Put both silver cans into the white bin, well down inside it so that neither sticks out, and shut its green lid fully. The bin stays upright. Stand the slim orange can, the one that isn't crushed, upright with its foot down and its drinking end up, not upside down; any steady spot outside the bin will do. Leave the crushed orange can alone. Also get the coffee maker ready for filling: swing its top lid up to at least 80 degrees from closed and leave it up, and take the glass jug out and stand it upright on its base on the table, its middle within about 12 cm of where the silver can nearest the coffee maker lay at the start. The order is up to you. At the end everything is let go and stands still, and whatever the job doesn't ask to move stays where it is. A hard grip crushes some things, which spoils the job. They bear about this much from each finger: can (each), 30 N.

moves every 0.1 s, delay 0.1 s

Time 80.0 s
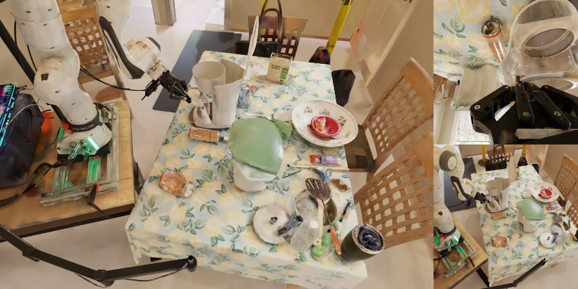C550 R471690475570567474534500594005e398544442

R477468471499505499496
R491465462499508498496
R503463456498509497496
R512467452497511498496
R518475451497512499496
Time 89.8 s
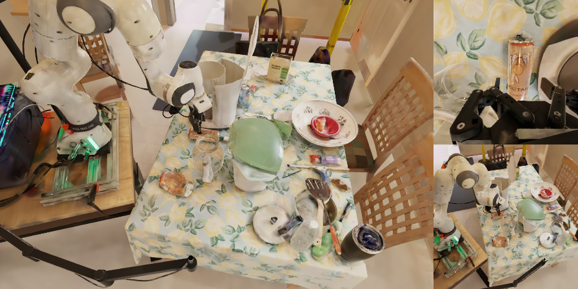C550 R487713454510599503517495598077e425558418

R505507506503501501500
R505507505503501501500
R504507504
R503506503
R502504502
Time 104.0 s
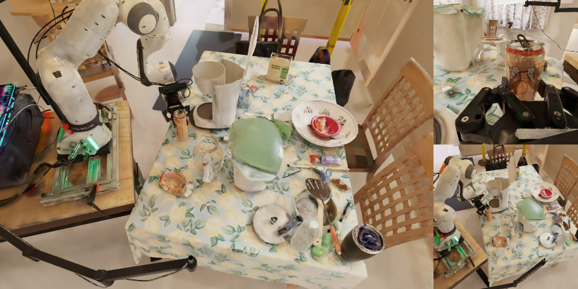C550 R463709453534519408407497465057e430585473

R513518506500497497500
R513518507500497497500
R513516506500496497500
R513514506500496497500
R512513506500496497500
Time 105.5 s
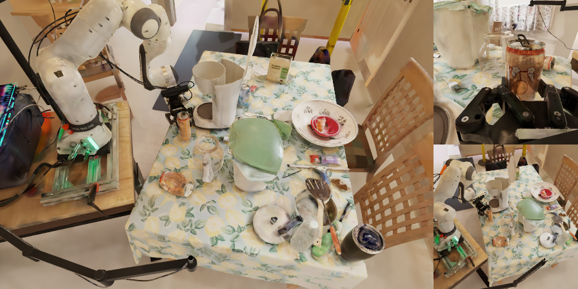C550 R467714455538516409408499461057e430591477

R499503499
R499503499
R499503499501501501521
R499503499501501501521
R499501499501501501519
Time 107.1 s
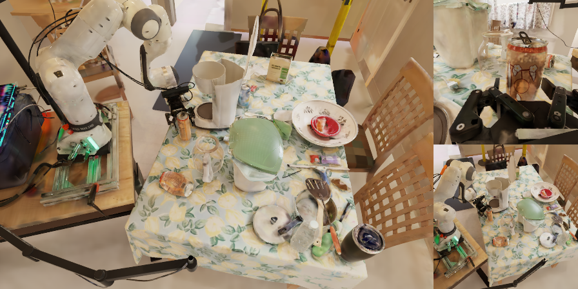C550 R467714455537517409407500462079e430589476

R488460527507500503500
R487448530513500506500
R487437529518499508500
R486432524522499510500
R489450510518499508500
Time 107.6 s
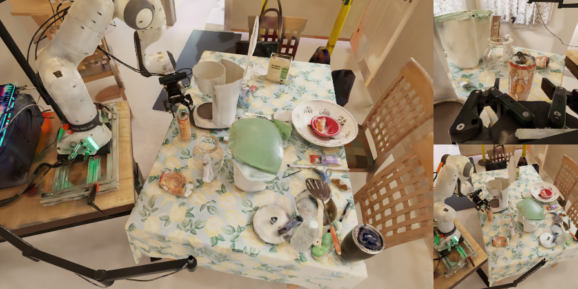C550 R463699468536530411407501463079e425578472

R491469499512499506500
R492489492506499504500
R491503491504499504500
R492508494503499504500
R494507496503500504500
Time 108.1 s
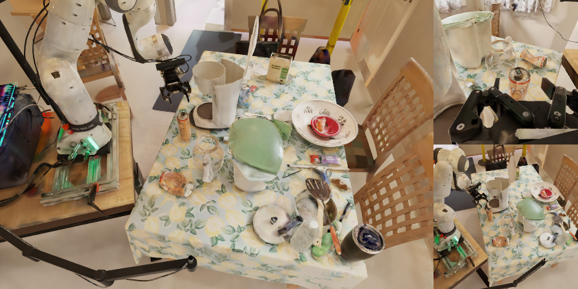C550 R463690468535538415407501462079e418564465

R497502498502500503500
hold
R500497501
R500497501
hold
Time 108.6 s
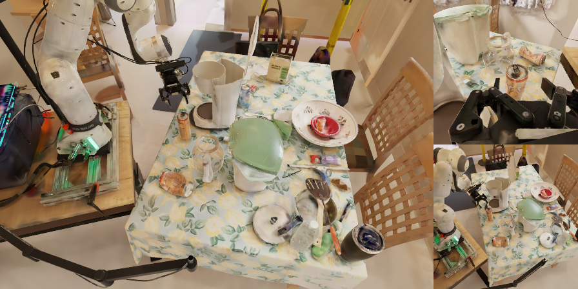C550 R461691468534541415407499462079e418563464

hold
hold
hold
hold
hold
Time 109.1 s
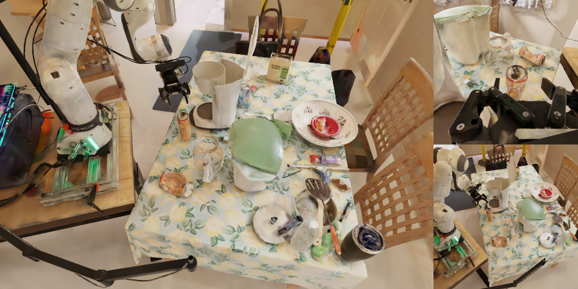C550 R461691468534541415407499462079e418563463

hold
hold
hold
hold
hold
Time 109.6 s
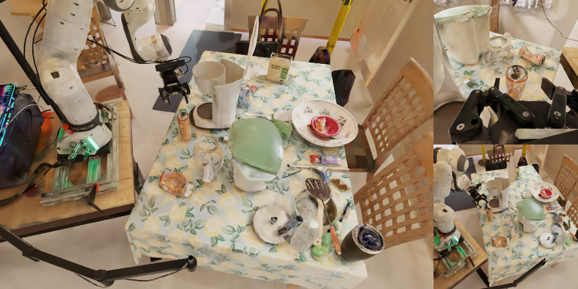C550 R461691468534541415407499462079e418563463

hold
hold
hold
hold
hold
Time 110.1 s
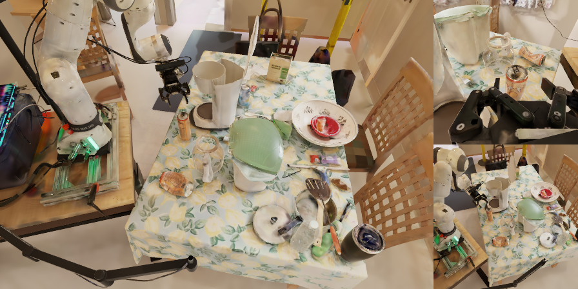C550 R461691468534541415407499462079e418563463

done
